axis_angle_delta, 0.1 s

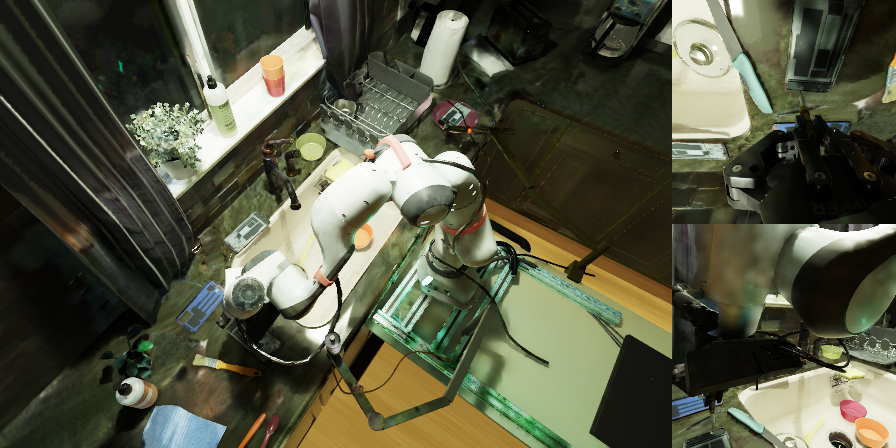R 546 -402 90, 4 -39 -92, 100 6 1, 19. Camera 652 64 1182, -41 -32 -85, -62 79 0

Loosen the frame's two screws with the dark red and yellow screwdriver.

position: 0.3 0.2 1.1; rotation: -0.63 0.39 -0.67 0.6; gripper: 0.0
